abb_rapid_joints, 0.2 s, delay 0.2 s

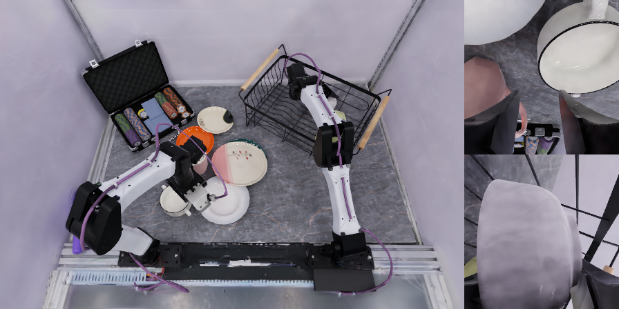R joints 11 152 142 -56 53 -32, 562 -337 112, 40 -72 -57, 31 -47 82, 50. L joints -32 83 56 -63 0 104, 224 205 92, 0 0 -100, -69 72 0, 39. Camera -154 7 969, 49 3 -87, 2 -100 -3
T_ROB_R: MoveAbsJ [11.0,152.0,142.3,-56.3,52.6,-32.0], vmax, fine, tool0;
T_ROB_R: g_MoveTo 49.6;
T_ROB_L: MoveAbsJ [-32.1,82.5,55.6,-62.8,-0.5,103.7], vmax, fine, tool0;
T_ROB_L: g_MoveTo 39.2;

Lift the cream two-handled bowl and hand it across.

T_ROB_R: MoveAbsJ [11.0,151.9,139.9,-52.8,52.7,-32.8], vmax, fine, tool0;
T_ROB_R: g_MoveTo 7.0;
T_ROB_L: MoveAbsJ [-32.3,83.1,53.1,-59.2,-0.5,103.4], vmax, fine, tool0;
T_ROB_L: g_MoveTo 39.8;
